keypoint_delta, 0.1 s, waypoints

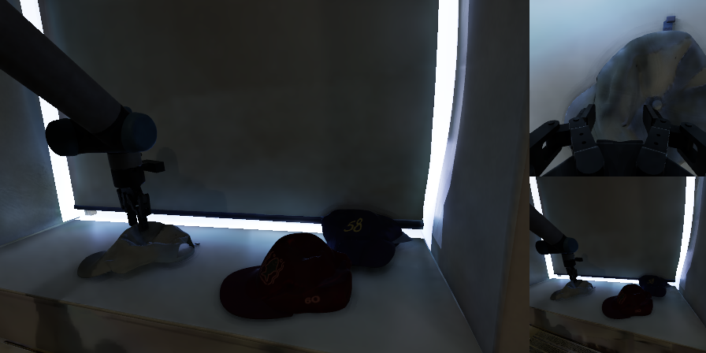R -357 253 714, 1 100 5, 76 2 -65, 55. Camera 345, -1 20 98, 100 6 0

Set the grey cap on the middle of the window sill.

R500483500487500511513501488
